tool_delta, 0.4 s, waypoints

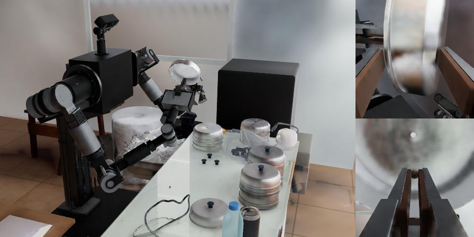R 34 505 1914, 28 -56 78, 94 0 -34, 5. L 53 524 1972, -29 -57 -77, 19 -82 53, 42. Camera 852, 0 34 94, 100 0 0

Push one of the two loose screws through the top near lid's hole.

R513499510500500500497 L500500500500500500458
